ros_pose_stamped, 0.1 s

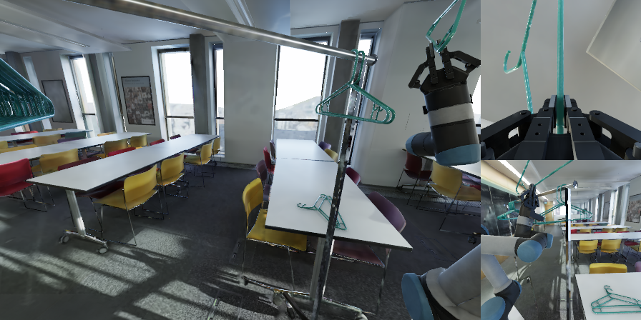R 283 8 827, 35 4 93, 89 30 -35, 8. Camera 25 695 681, 86 -42 -29, -43 -90 1
pose: {position: {x: 0.2828, y: 0.0080, z: 0.8270}, orientation: {x: -0.123, y: 0.132, z: -0.578, w: 0.796}}
gripper: {position: 0.0082}

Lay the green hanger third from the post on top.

pose: {position: {x: 0.3496, y: -0.0723, z: 0.7893}, orientation: {x: -0.197, y: 0.228, z: -0.624, w: 0.721}}
gripper: {position: 0.0000}
